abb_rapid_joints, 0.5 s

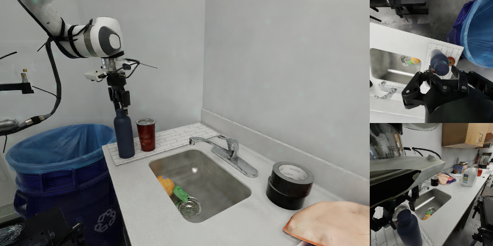R joints 27 16 11 -109 -4 125 41, 491 372 213, 0 0 -100, 1 100 0, 66. Camera 173 -342 447, 65 67 -36, 71 -70 -1
MoveAbsJ [27.2,15.7,10.8,-109.1,-4.2,124.5,41.1], vmax, fine, tool0;
g_MoveTo 65.6;

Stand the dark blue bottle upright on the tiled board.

MoveAbsJ [26.6,6.3,10.9,-108.7,-1.5,114.6,38.9], vmax, fine, tool0;
g_MoveTo 67.2;
